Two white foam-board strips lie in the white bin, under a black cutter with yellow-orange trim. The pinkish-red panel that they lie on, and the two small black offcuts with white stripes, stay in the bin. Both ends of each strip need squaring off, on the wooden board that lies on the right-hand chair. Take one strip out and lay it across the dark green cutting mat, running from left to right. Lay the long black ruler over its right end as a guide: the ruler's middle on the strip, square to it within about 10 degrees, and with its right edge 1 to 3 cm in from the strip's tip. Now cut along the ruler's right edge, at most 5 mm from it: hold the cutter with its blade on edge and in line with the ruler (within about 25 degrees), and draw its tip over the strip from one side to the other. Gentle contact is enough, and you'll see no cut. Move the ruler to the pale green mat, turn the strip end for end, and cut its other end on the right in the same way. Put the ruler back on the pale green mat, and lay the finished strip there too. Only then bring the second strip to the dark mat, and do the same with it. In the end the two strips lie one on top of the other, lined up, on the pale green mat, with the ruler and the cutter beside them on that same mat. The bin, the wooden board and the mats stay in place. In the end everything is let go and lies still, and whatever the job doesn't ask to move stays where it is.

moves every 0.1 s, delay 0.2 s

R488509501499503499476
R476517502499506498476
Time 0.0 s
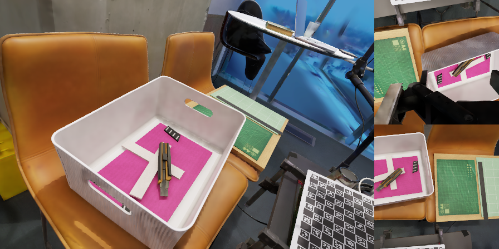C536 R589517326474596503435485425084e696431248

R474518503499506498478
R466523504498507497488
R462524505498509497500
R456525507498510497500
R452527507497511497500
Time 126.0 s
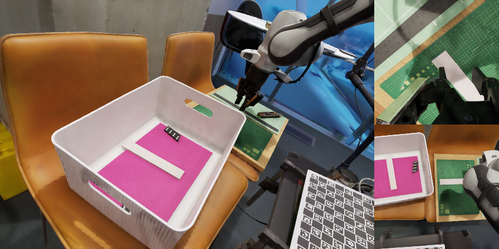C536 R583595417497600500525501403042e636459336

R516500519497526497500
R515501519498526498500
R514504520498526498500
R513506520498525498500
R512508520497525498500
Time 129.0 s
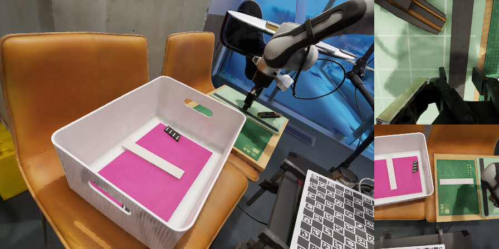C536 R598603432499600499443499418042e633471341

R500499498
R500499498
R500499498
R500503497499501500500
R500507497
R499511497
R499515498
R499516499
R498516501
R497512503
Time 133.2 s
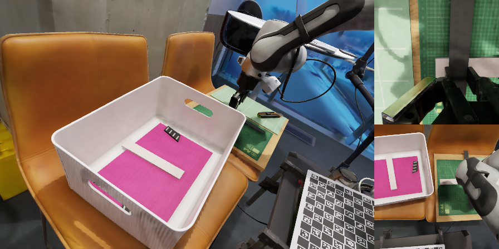C536 R578604417498600498443498418026e625467335

R505500495
R505498496
R505498495
R505498495
R505498496
R505498495
R505498495
R505497495
R505497495
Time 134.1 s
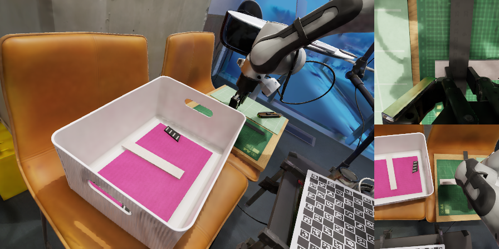C536 R578605417498600498443498418026e624468335

R504498495
R504498496
R503498498
R502498499
R501498501
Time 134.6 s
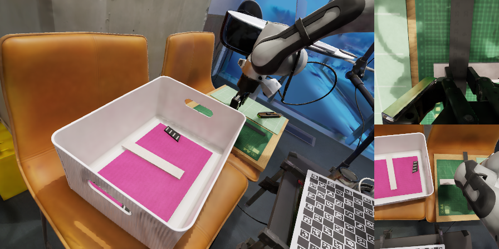C536 R579605416498600499443498418026e625467335

R501498502
R501498502
R500498502
R500498502
R500498502
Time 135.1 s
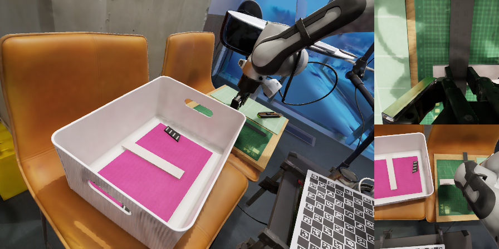C536 R579605415499600498443498418026e625466335

R500498502
R499498501
R499498501
R499499501
hold
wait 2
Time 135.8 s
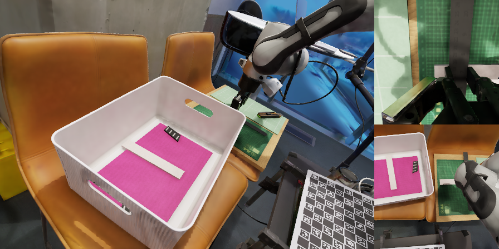C536 R579605415499600498443498418026e625466335

hold
R499500501500499500515
R499500501500499500515
R499501501500499500515
R499501500500500500509
hold
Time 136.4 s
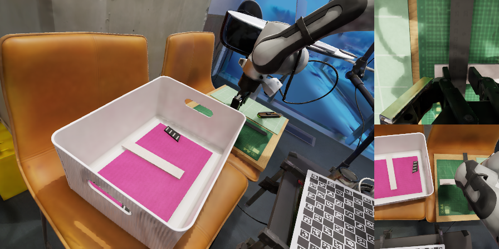C536 R579604416499600498444498417037e625466335

R499502500
R499502500
R499502500
R499502500
R499502500
hold
R499498500
R500495500500499499500
R504486502499494495500
R509478503499490492500
R518471507499485487500
R526468509499481484500
R535468512499479482500
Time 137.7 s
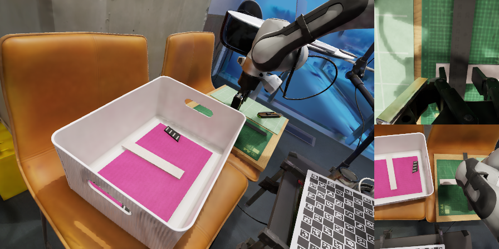C536 R581602416504600497448500415041e624466334

R541471514499478482500
R531480510499484487500
R533484510498485488500
R536486511498484487500
R531487510498485489500
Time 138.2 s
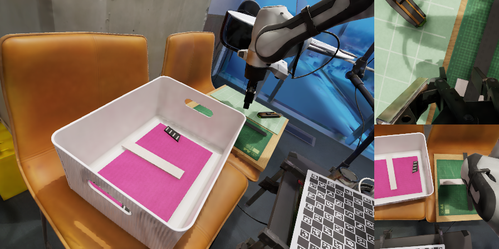C536 R592593421525597500469508405041e623464332

R534489512498484488515
R537490513498483487515
R532492511498485488513
R535495512498484488500
R538498513498483486500
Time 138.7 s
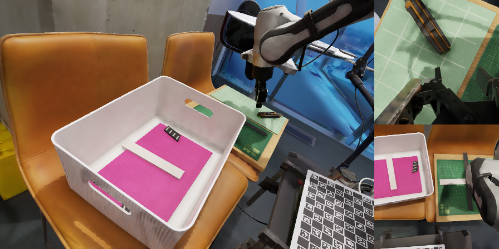C536 R606590425540592504487510401054e623464332

R532501510498485488500
R534505509498484487500
R536507510497482486500
R527506507497485489500
R525510507497484489500
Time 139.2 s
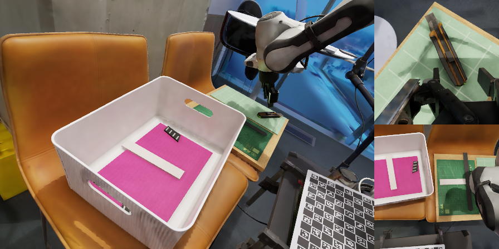C536 R619589431554584511506509401056e622465333

R523512507498483489500
R518511506498485491500
R515514505498485491500
R511514504498486492500
R509513503498487494500
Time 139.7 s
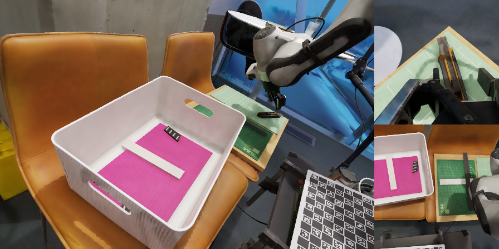C536 R629591434565574519523504403056e620469333

R506513502498488495500
R504512501498490496500
R503511501498491497500
R501509500498493498500
R501510500498493499500
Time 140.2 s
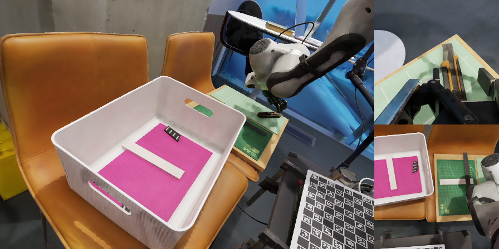C536 R633595436569567526535501406056e618472333

R500511500498494499500
R500509500499495500500
R499508500499496501500
R498507500499496502500
R498505500499497502500
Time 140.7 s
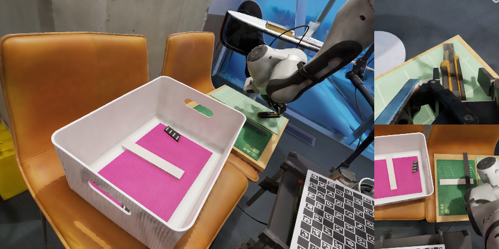C536 R634597436571565528539498408056e616474333

R498505500499497502500
R498504500499497502500
R498504500499497502500
R498504500499497502500
R498504500499497502500
R499503499
R500502498
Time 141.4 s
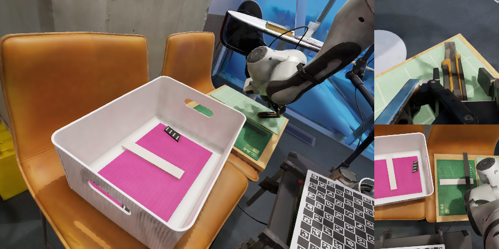C536 R634598436570565529540499408056e616475334

R500501498
R500500498
R500499498
R500499499
R500498499
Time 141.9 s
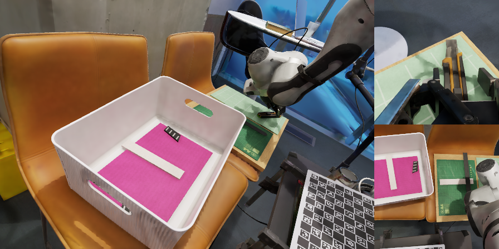C536 R633599436569566530542498409056e616475333

hold
hold
hold
hold
hold
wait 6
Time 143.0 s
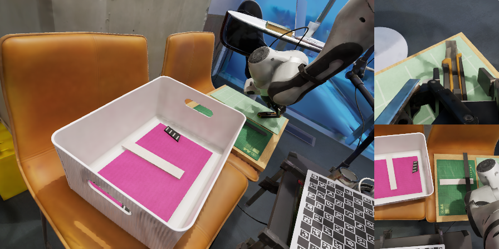C536 R634599436569566530542498409056e616474333

hold
R498506500
R497510501
R497515501500501500500
R498519502
R498521503
R498521505
R497517507
R497513509
R497510509
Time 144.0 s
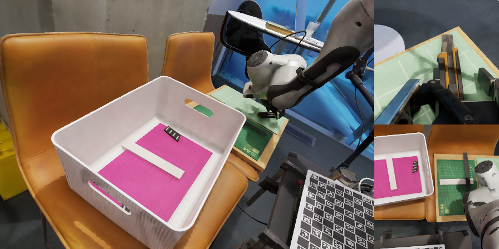C536 R634602434569566529541497409056e615476334

R497509509
R497508509503501500460
R498508508502501500460
R499507506502501500460
R500504504501501500460
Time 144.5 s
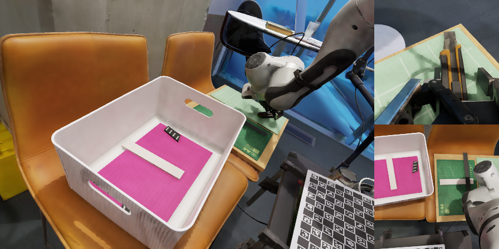C536 R633604435569566529542497409049e615478334

R501501502501501500465
R501500501501500500468
R501500500500500500468
R501500500500500500468
hold
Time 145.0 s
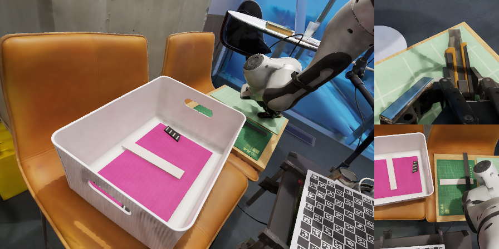C536 R633605436569566530541499409032e615480335

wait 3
R500497500
R500494500
R498485499498498503490
R496477499496497506490
R490467497492494512490
R485458493489492517490
R480454486486490521490
R477453480484490523490
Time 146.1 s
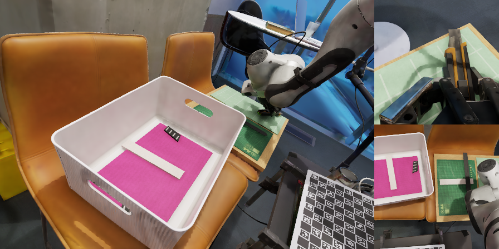C536 R631603439564570530543499410032e618477335

R471456475484489523490
R467459473484488524490
R463464471484487524490
R461468471485487523490
R459472472485486523490
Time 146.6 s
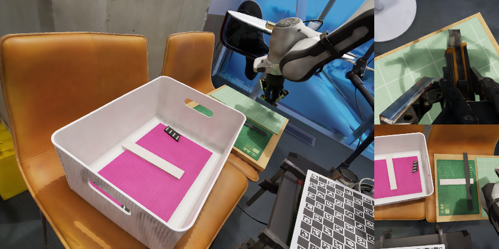C536 R622590439540589522551498414032e631462335

R458475472486486523490
R457478472486486523490
R458481472486486522490
R458483472485486521490
R457485473485486521490
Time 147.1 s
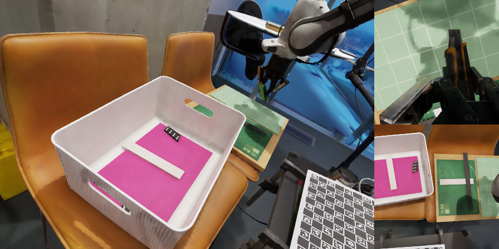C536 R607582435508599510562503421032e643455335

R457488476486486521490
R457492479486486522490
R458499481486486522490
R459503483486486522490
R469504487490489516490
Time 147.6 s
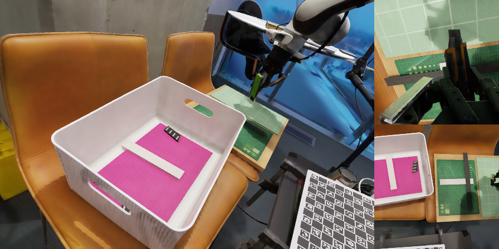C536 R593576428480598493569509428032e651456337

R472506488490489516490
R472506487489489517490
R476504487491490514490
R478505488492490514490
R479505488492490514490
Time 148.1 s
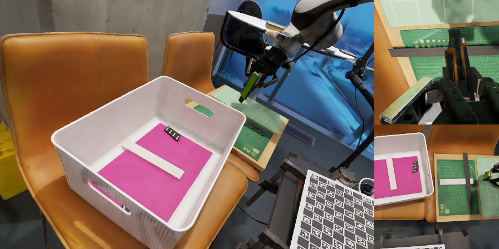C536 R585578426462590478573515433032e656465343

R480503487493491512490
R482504488493491511490
R483505488494491511490
R484504488495492509490
R484504488495492508490
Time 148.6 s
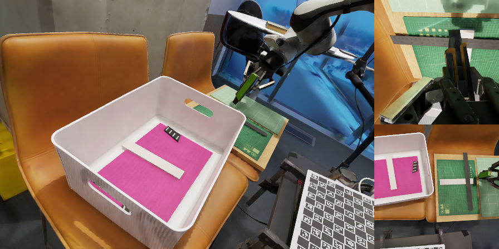C536 R582580425451582469574520436032e658473347

R485504488496492508490
R486503487496493506490
R487503488497494505490
R488502487498494504490
R488501487498494503490
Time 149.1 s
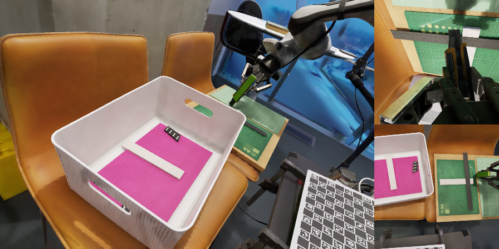C536 R581582426447577464574523437032e659480349

R488499486499494502490
R489498486499494502490
R489498485499494502490
R489498485499494502490
R491499487499496501490
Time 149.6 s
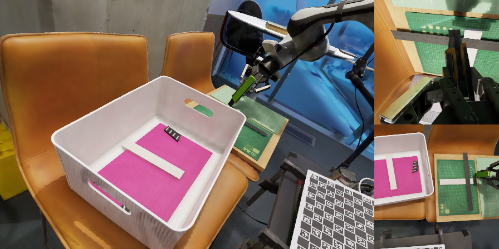C536 R580583426445576464575524438032e659482349

R493500491499497500490
R497501494
R501501497
R504501499
R504501500
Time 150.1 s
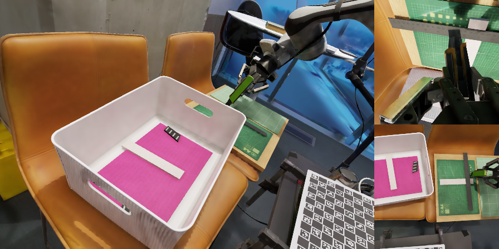C536 R576583422446574460577525441032e658482349

R503500500
hold
hold
hold
hold
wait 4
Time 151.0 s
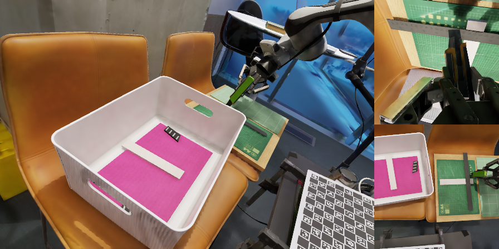C536 R577583422446574460577524441032e657482349

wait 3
R501502498
R502503497
R503503496
R504504495
R505503495
R505503496
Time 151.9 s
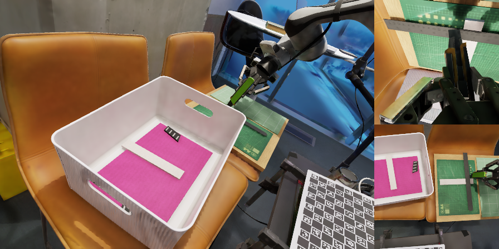C536 R578584421447574460577523441032e658481349

R504502498
R502502501
R501502502503501501490
R500501503503501501490
R499501504503501501490
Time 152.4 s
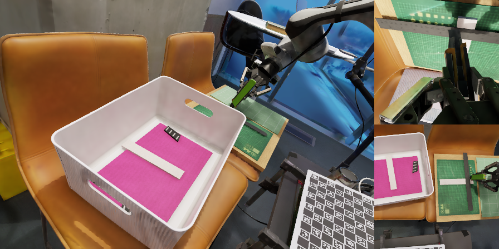C536 R579584419447574458578522441032e658480349

R499501504
R499501503
hold
hold
R499499500
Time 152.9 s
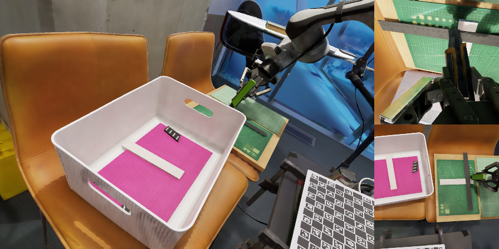C536 R580585420447575460577523441032e659479349

R498498500
R498498500
hold
hold
hold
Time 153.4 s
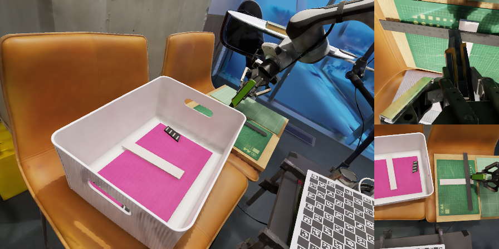C536 R579585420446575461577524441032e659479349

hold
R502503500
R503504499
R503505498
R503506498
R504505497
R506503495
R508503494
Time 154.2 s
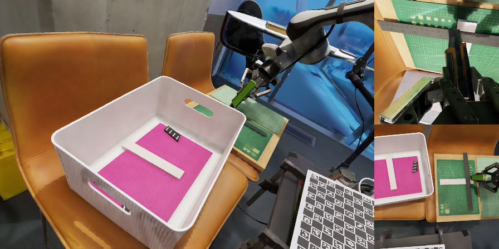C536 R580585419446575461577524440032e660479349

R510503492
R510503491
R510503491
R510503491
R510503491
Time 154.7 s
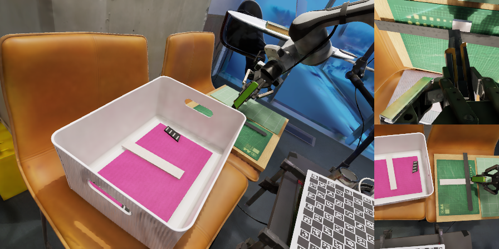C536 R582585418446574461576525440032e661477348

R508503493
R506503494
R503503496
R502503497
R501503498
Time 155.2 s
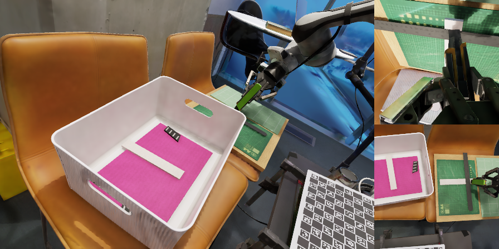C536 R584585416446574461576524440032e663475347

R501503498
R501503498
R501503499
R501503499
R501503499
R501503499
R501503499
R501503499
R501502499
R504502497
R507502495
R510501494
R512500493
R513497494
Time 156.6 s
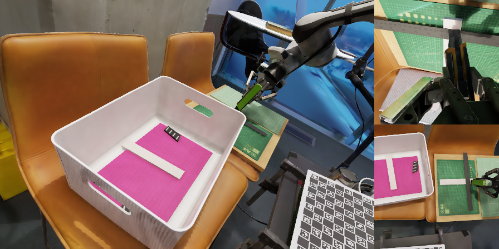C536 R585585415446574461577525441032e664474347

R512493496
R510486499
R508480502
R504478504
R501479505
